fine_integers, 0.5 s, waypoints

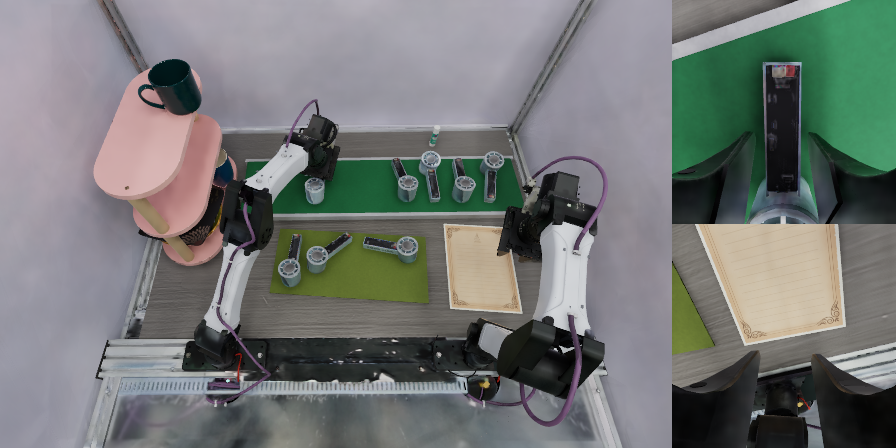R 197 -377 184, 32 -9 -94, -30 -96 0, 43. L 523 78 57, 49 -14 -86, -28 -96 -1, 43. Camera -166 16 966, 49 2 -87, 0 -100 -2
19718,-37685,18426,30168,-4568,5194,4291,52342,7769,5658,29297,-4281,8104,4321

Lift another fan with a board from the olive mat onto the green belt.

19685,-37674,18502,30220,-4529,5099,4348,47625,3232,13484,27490,-8969,7454,5580
